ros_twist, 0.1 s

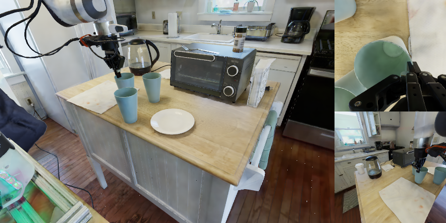R 515 63 137, 0 -12 -99, 7 99 -12, 3. Camera 7 -549 404, 70 48 -53, 54 -84 -4

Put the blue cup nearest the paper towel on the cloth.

twist: {linear: {x: -0.003, y: 0.132, z: 0.075}, angular: {x: 0.00, y: 0.00, z: 0.00}}
gripper: {position: 0.000}
